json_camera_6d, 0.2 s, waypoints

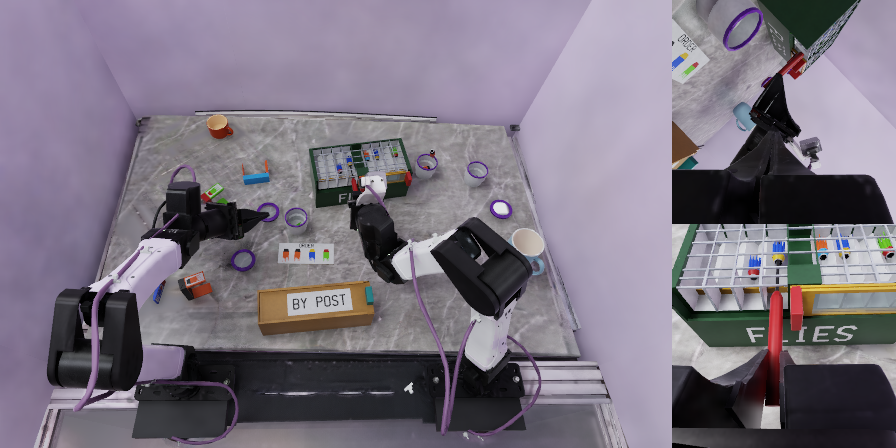R 56 -57 1039, -16 -73 67, 99 -11 11, 12. L -168 -21 941, 57 -23 79, -5 -97 -25, 0. Camera 965, 2 -51 -86
{"right": {"position": [0.056, -0.057, 1.039], "rotation": [0.005, -0.677, -0.736, 0.987, -0.114, 0.112], "gripper": 0.012}, "left": {"position": [-0.168, -0.021, 0.941], "rotation": [-0.817, -0.102, 0.567, -0.051, -0.968, -0.247], "gripper": 0.000}}

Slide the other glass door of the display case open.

{"right": {"position": [0.055, -0.055, 1.038], "rotation": [0.008, -0.680, -0.733, 0.987, -0.114, 0.117], "gripper": 0.000}, "left": {"position": [-0.168, -0.021, 0.941], "rotation": [-0.817, -0.104, 0.567, -0.049, -0.968, -0.247], "gripper": 0.000}}
